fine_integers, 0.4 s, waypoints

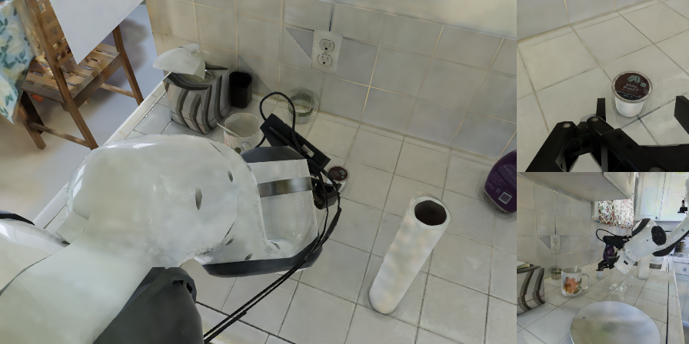R 726 -111 70, 74 -40 -54, -48 -88 0, 67. Camera 160 -187 760, 59 23 -77, 36 -93 0
72618,-11077,7024,24895,-6402,13545,6734

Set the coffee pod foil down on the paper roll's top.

76659,-13137,1812,24905,-6367,13538,6775
